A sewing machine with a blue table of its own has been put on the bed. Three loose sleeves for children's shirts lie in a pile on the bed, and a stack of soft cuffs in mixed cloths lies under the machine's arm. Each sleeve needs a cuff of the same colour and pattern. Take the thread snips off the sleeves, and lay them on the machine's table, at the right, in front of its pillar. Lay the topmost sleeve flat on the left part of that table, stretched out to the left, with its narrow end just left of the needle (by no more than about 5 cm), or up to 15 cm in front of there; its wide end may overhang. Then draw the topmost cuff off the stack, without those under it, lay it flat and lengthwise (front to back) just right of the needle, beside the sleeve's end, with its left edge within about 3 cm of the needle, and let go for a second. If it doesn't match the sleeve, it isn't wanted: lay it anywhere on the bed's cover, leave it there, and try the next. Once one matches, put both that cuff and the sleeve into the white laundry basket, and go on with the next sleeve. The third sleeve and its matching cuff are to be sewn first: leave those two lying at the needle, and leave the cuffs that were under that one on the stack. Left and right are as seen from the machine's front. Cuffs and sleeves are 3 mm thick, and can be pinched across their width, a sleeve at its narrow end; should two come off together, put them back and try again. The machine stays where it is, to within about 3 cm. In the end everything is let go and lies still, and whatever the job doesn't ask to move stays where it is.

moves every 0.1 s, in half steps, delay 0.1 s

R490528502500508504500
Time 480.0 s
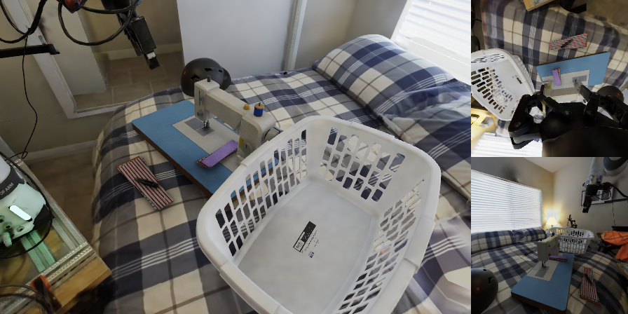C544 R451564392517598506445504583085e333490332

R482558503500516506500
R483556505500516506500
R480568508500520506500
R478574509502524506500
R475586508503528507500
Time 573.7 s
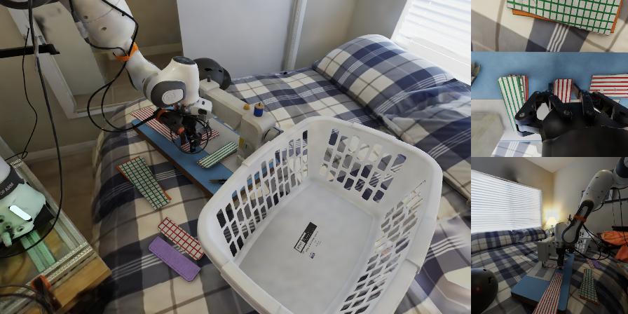C544 R455667434492600498428496569050e401516384

R498500501500500500489
R498500501500500500489
R498500501500500500489
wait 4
R496468495500502500490
R494434490
R496388478501506497490
R496350467502510495490
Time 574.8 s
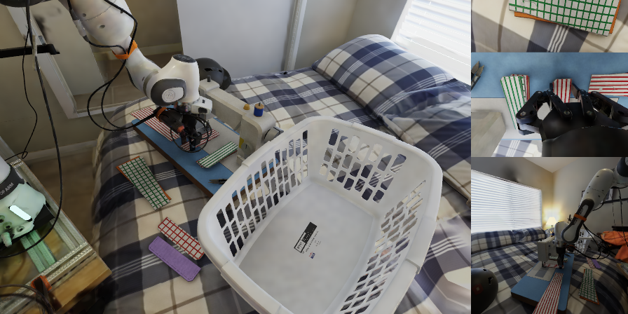C544 R455664434492600497428497570047e399513383

R499328455502514495490
R500322446502516495490
R504326440505518496490
R510334438505518496490
R518344432505516496490
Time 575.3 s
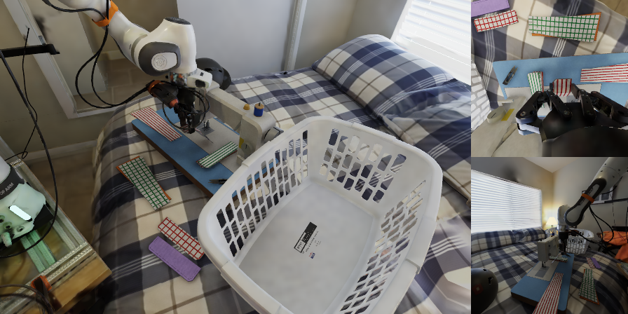C544 R459636427496600496434500575047e386499373

R526352429505516496490
R535362426507512497490
R542368423508510499490
R556376419508506499490
R566382418509504501490
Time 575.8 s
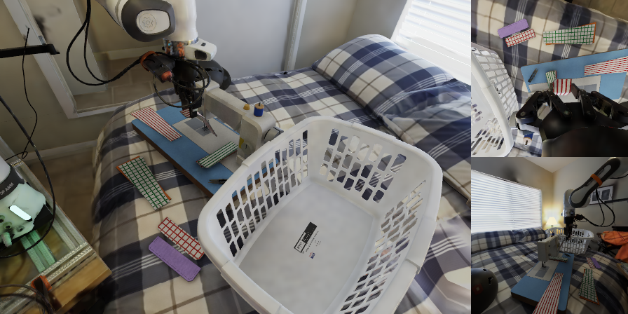C544 R466610412500600496441503581047e373491363

R577392418509502501490
R583400417508502503490
R579418428508500503490
R572434439508500503490
R569448451508500503490
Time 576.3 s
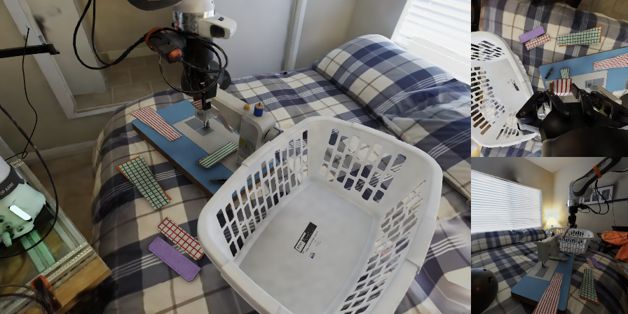C544 R479590394500600496445503584047e370490358

R555466471508500503490
R559472470508502503490
R564472466508504503490
R573468456510506503490
R564474466509504501490
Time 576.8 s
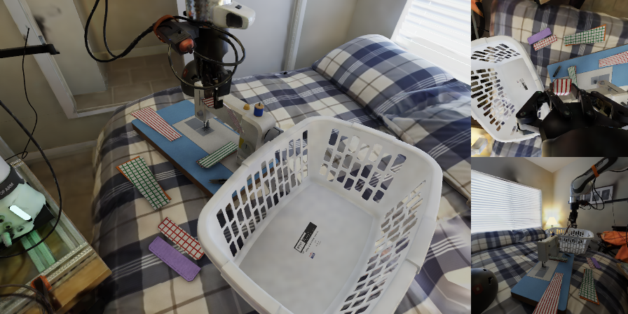C544 R487583384500600496448503586047e373491357

R567480462509508501490
R570486459507512501490
R576488452507514501490
R568492464507512501490
R569506464509512501490
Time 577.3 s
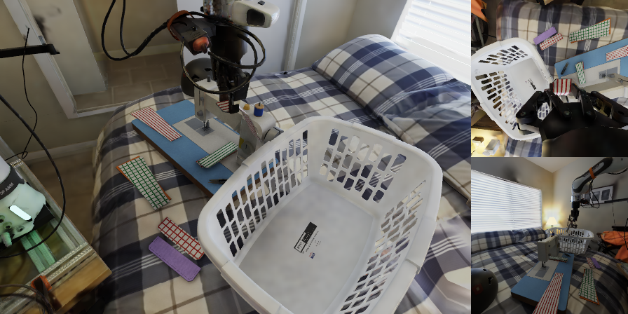C544 R498579372500600496457503590047e380493356

R573520462509512501490
R579528455509512501490
R568526464507508501490
R566538467507504501490
R565548470506498500490
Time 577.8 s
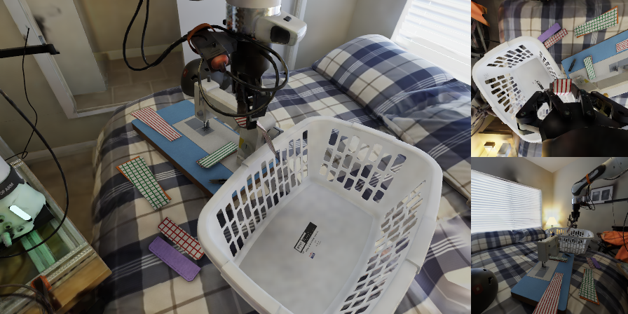C544 R507582362500600497465503594047e389497356

R568558466508496499490
R561550474508494499490
R564556472509492496490
R566562471509488494490
R569570468509486494490
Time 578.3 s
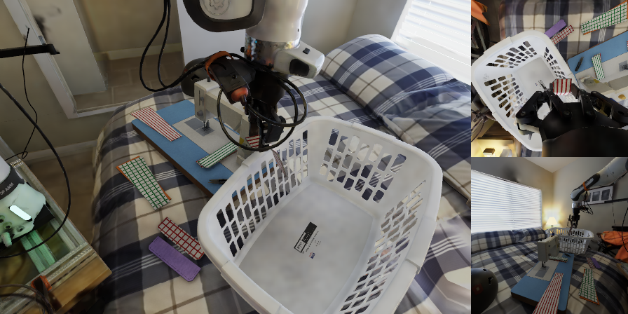C544 R514591354498600497465502594047e397503355

R559560476507488495490
R559564476507486495490
R561568475507484495490
R564576472509482494490
R558564477509484494490
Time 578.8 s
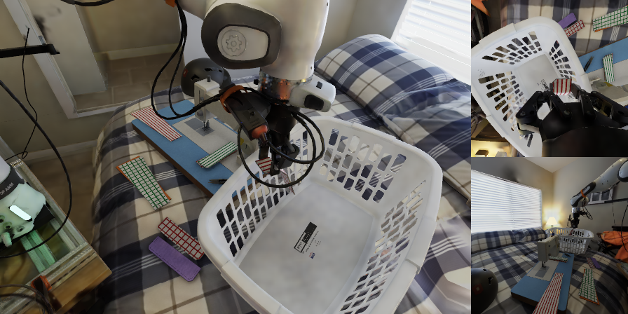C544 R520603348497600497460502592047e405509354

R558570477509484494490
R558574479509482494490
R560582478509480494490
R554568485509482494490
R554574485509484494490
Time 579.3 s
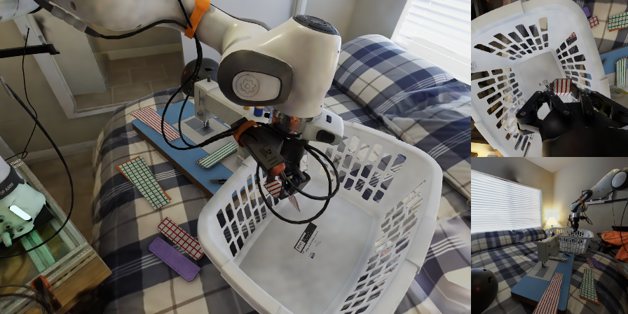C544 R526616341497600496453502588047e412517353

R554578485509482494490
R557586481509482494490
R551572486509484494490
R551578486509484494490
R551582488510484492490
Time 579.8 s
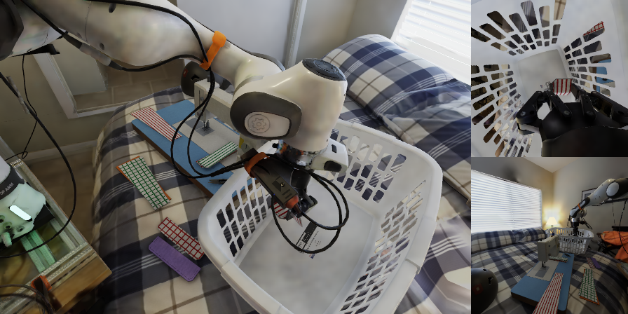C544 R530628337497600496446501584047e418525351

R553590487510482492490
R548576490508486493490
R546582490509486494490
R544586491509486494490
R544594491508486493490
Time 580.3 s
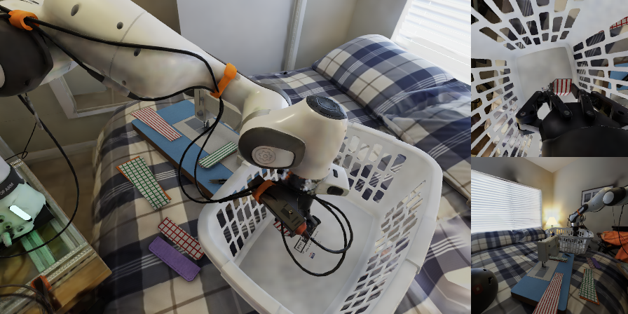C544 R534643333496600496440501580047e424536348

R541580494508488493490
R537576496508490493490
R536568498508490493490
R534560499508492493490
R530556501508492493490
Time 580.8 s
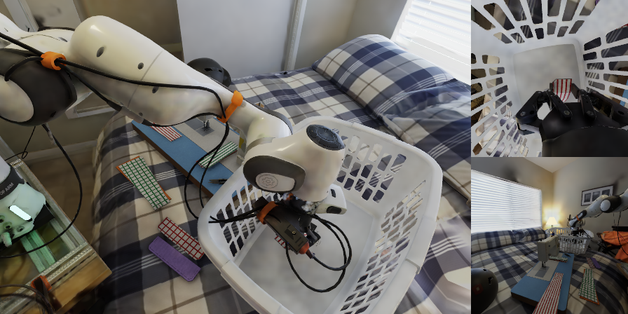C544 R536656331496600496437501577047e427546347

R529548501508494493490
R527540502508494493490
R525534503508494493490
R525530503508494493490
R523528504508494493490
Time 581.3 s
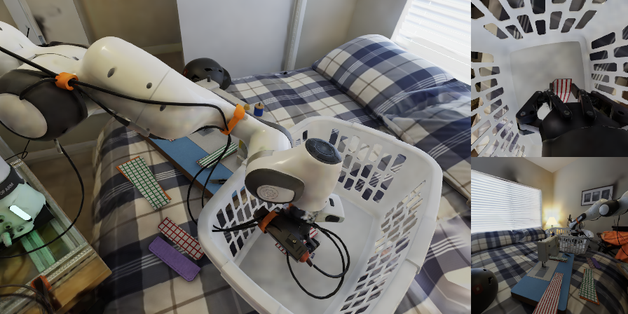C544 R538663330497600496435501576047e429553346

R521528504508496493490
R521530504508496493490
R519524505509496494490
R519520505509496494490
R519514505509496494490
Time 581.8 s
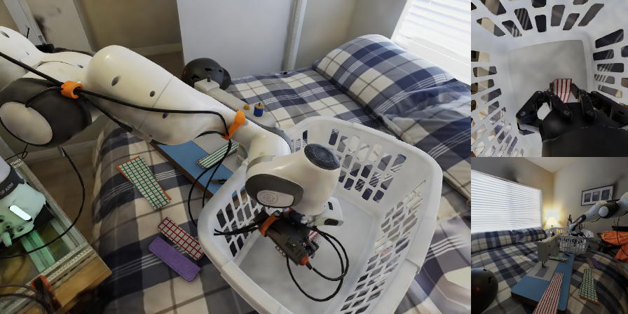C544 R538667330497600496435501576047e429556346

R517510506509496494531
R517510506509496494531
R516510507509496494530
R512510504507496495520
R510508503505498496511
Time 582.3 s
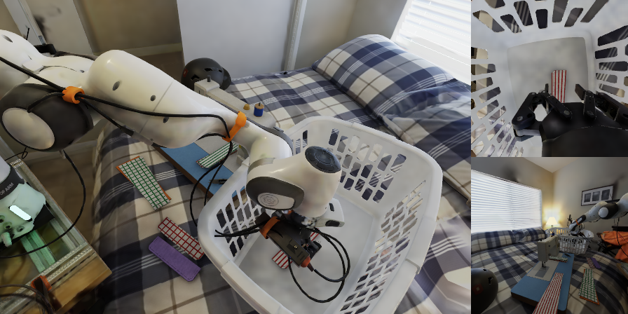C544 R539667331498600499434500575071e429557345

R507504501
R503500503
hold
hold
hold
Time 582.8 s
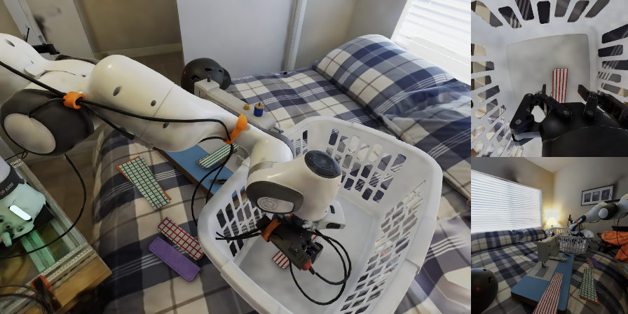C544 R541668331500600501434500575078e430558344

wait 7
R496468501
R494440502500502500500
R486396508501508502500
R472362516501514504500
R451344528502524506500
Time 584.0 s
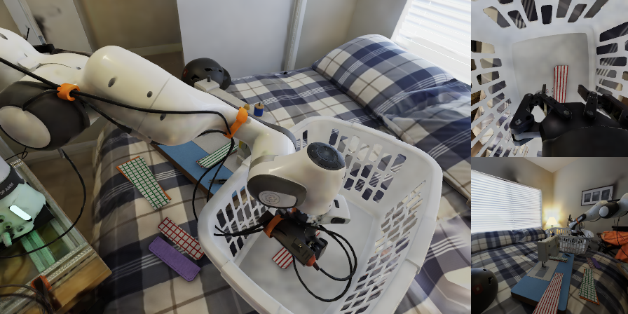C544 R543661331502600501434501576078e429554345

R435338537504530509500
R417344546504536511500
R406352551504542511500
R396364557504546511500
R390372564504550511500
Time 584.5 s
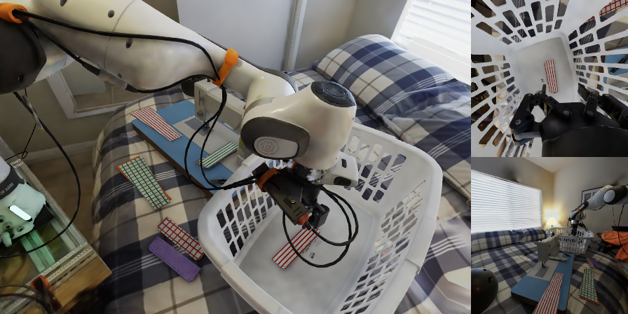C544 R537632339502600504449497586078e421531348

R383384573502552510500
R379392579502552510500
R382418577499546509500
R389440572497540510500
R397458565497536508500
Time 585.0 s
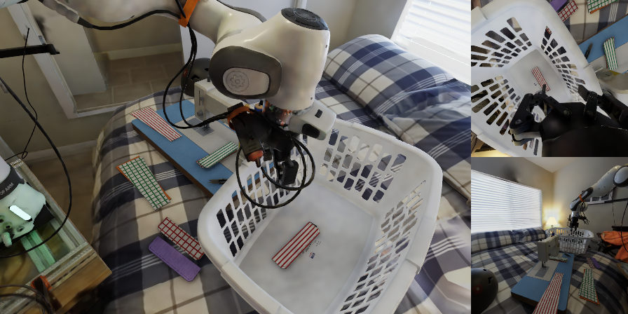C544 R522612354500600506476494597078e408512354

R419474541496526506500
R425486539493524505500
R428494540490522502500
R425500549487524501500
R438500538489518500500
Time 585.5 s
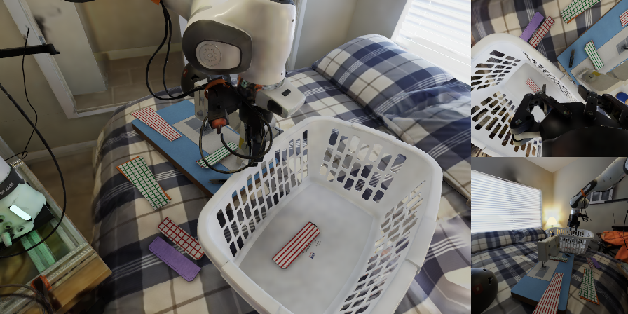C544 R509608366497600506492493599078e398503358

R436504539488516498500
R434510535488516498500
R428516540488518496500
R442512532490514497500
R440516533490514497500
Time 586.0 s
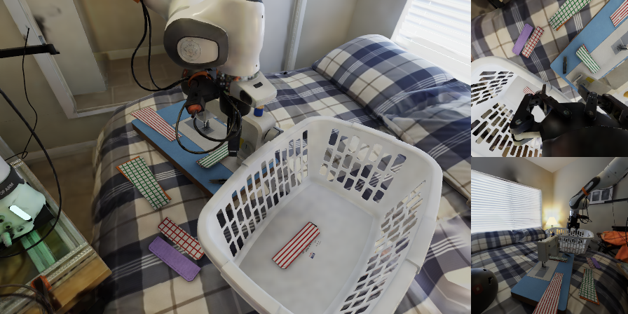C544 R498612376497600504502496600078e391499360

R438518533491514495500
R432524540491514495500
R444518531491512495500
R441520535494512496500
R441522535494512496500
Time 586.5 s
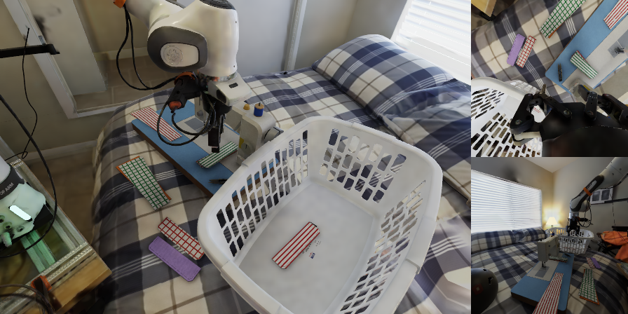C544 R488617385497600502510498599078e386496362

R435526541493514494500
R446520532493512494500
R445522535496512495500
R444524538496512495500
R439528542496514495500
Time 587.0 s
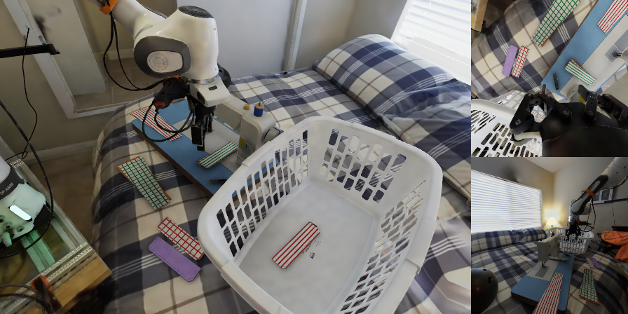C544 R478624393499600501518499598078e382495363

R449520533496512495500
R448522536496512495500
R447524539498512494500
R442528545498514494500
R454522536498512494500
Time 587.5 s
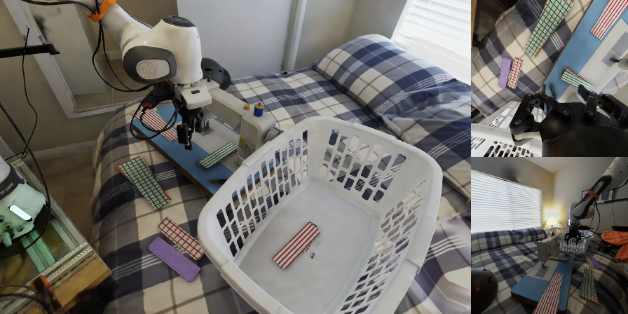C544 R467631402500600502525499597078e380494365

R454522540496512495500
R453526545496514495500
R448532553499516496500
R460526544499514496500
R463532547497514497500
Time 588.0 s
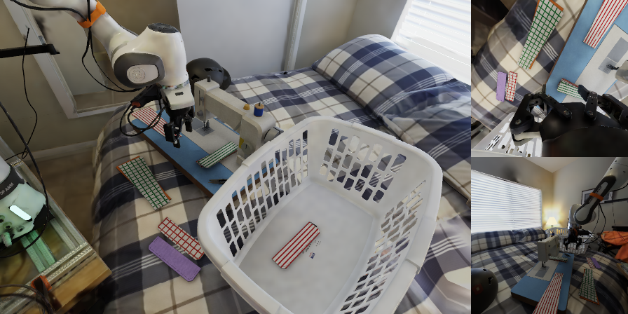C544 R457637410501600502533498594078e379494368

R465536553497518499500
R460544561497520499500
R470538553497516499500
R472540559496518501500
R474540564496520501500
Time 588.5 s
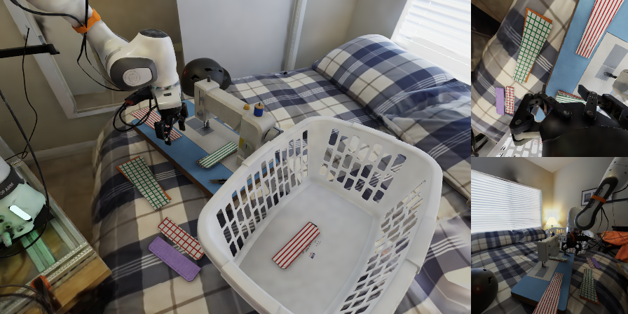C544 R448643420501600502543498590078e379496373

R474544575497524503500
R484536567497518503500
R490540573497522503500
R495544579496524506500
R493550589496528506500
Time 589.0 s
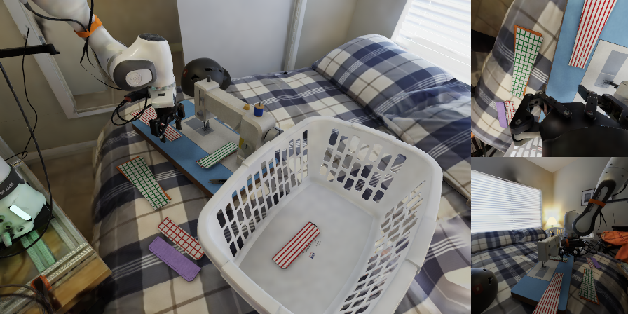C544 R442649430499600500553501585078e381500380

R494544576496522506500
R496550566495520509500
R500550554495518509500
R504548548495516509500
R504544543494514507500
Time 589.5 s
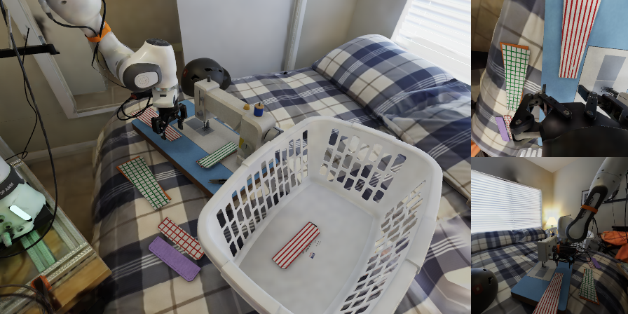C544 R440656440496600500563502578078e385505387

R503538540496512506500
R502528532496510506500
R502524525496506506500
R501522519495506504500
R500522517497504503500
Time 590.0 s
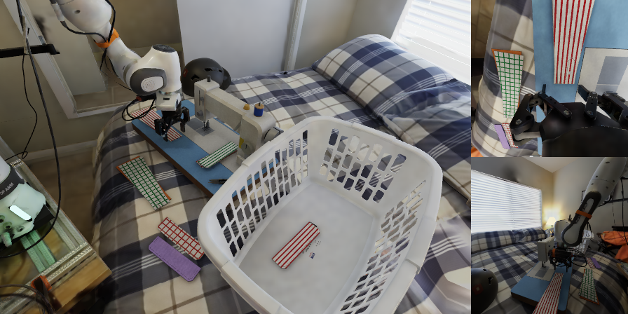C544 R440663445494600499567505574078e388510392

R500524517497504503500
R500524517
R502522516
R502516516
R502512516
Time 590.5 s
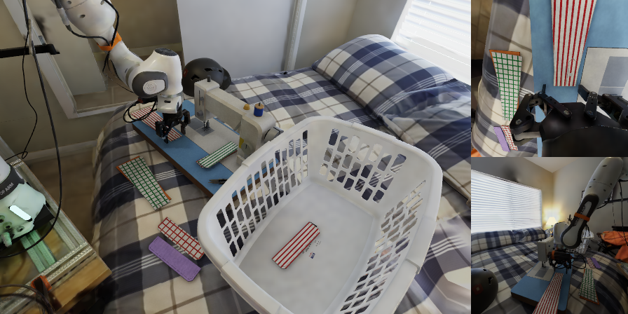C544 R440666445493600498567506574078e389512394

R502508516
R502506516
R502504516
R502506516
R501506513
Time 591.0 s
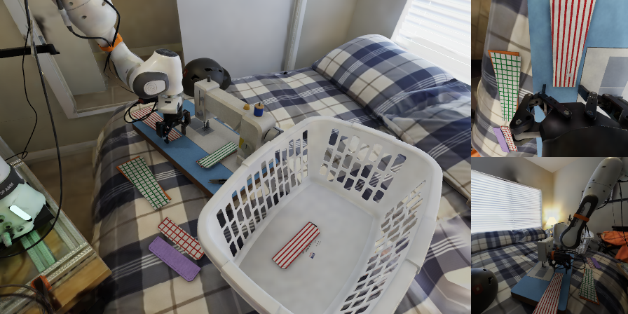C544 R441666446493600498568506573078e389513395

R499506509
R499502503
hold
hold
R500496496
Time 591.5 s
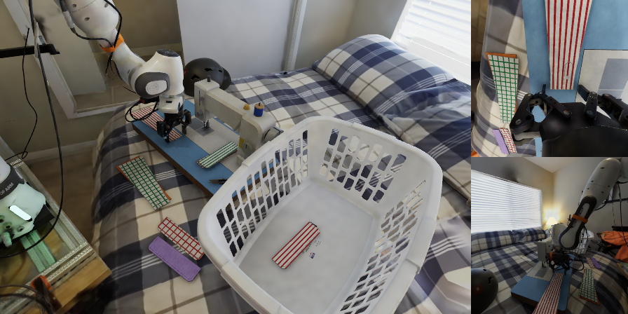C544 R441667447493600498568507573078e390515396

R500498496
R500498496
R500498496
R501498497
R501498497
R501498497
R501498497
R501498497
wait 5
R499498498500500500468
R499498498500500500468
R499498498500500500472
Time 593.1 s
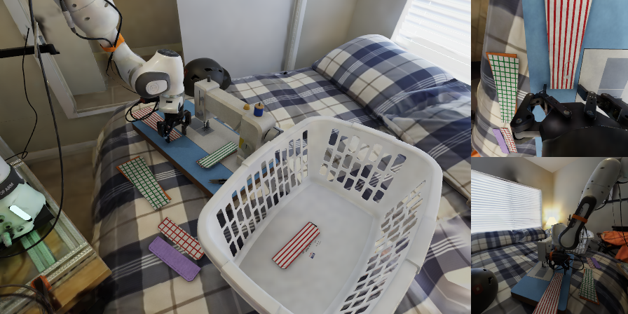C544 R441667447493600497568507573074e390515396

R497498499500500500482
R497500499500500500489
R497502499500500500489
R497500499500500500489
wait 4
R501470491
R499438481501498497490
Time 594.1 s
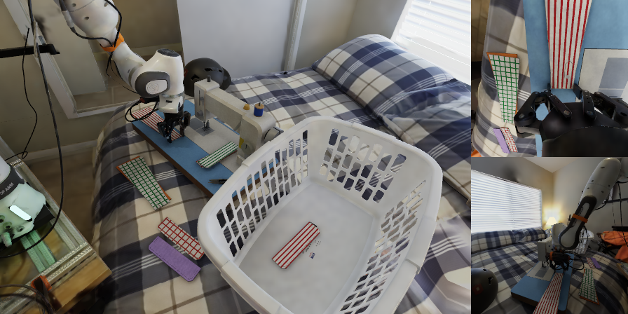C544 R441667447493600497568507573057e389513395

R501404450502494495490
R503378421503490492490
R504370393503486490490
R506370375502484488490
R509374367502484488490
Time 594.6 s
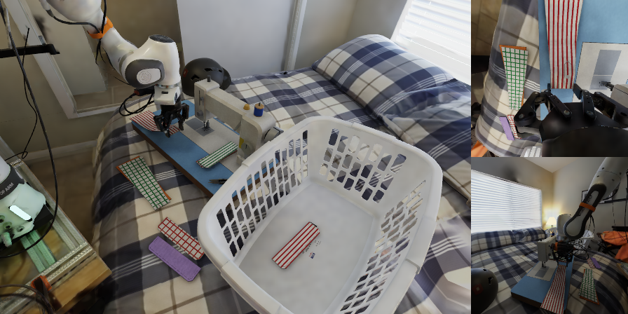C544 R443651438496600500567503574057e383503385

R513380366500484489490
R521382371501486491490
R529382379501486491490
R541380387501488493490
R550378394500490494490
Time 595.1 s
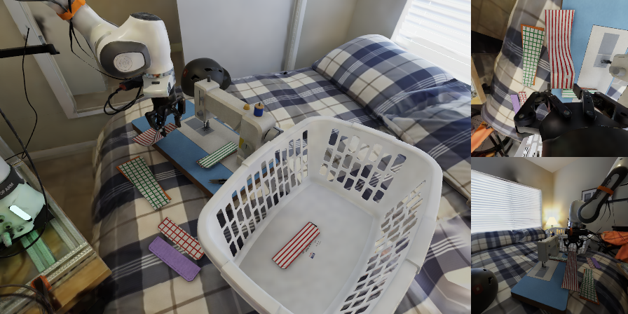C544 R448631415501600501562498578057e370491366

R562378402500494496490
R571378407499496496490
R584378415
R593378420495498498490
R601380423494500500490
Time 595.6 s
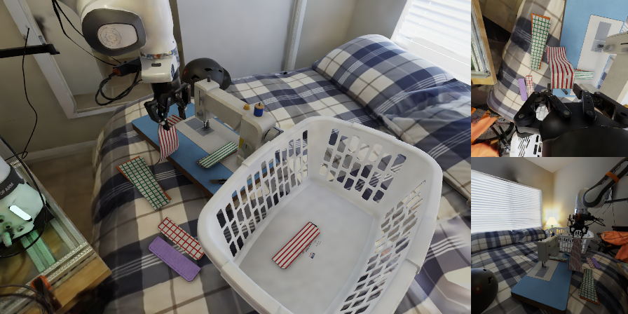C544 R458609398502600503561496579057e361487352

R608382425494502500490
R614384424492502501490
R617388425492502501490
R622394428493504503490
R627400430493504503490
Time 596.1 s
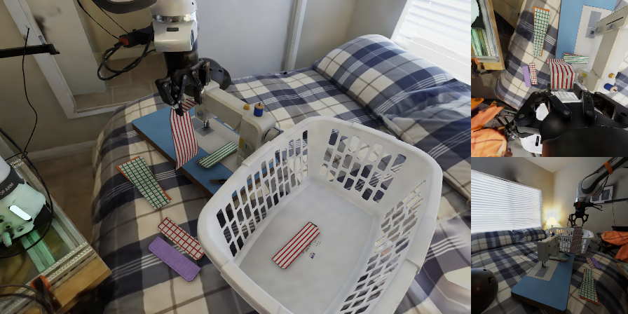C544 R473587383501600503564497577057e362488350

R631404430493504503490
R633408429494504502490
R634412427494504502490
R636414424494504500490
R626430428494502500490
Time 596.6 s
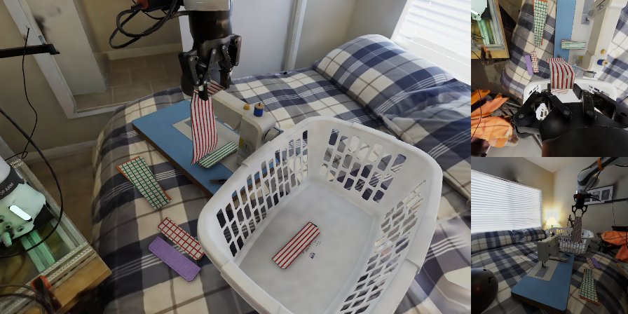C544 R491567369501600502567498574057e371490353

R617444436494502500490
R608454442494502500490
R587470459493502499490
R585476455493502499490
R586480451495502498490
